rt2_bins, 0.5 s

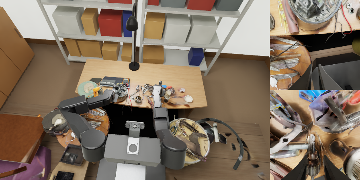R 592 -193 61, 19 -23 -95, -19 -96 19, 28. L 446 207 152, 23 -4 -97, -17 -98 0, 12. Camera -190 -6 1283, 56 3 -83, 9 -100 2

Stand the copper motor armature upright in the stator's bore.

0 127 127 120 127 132 128 182 128 128 128 128 128 128 227
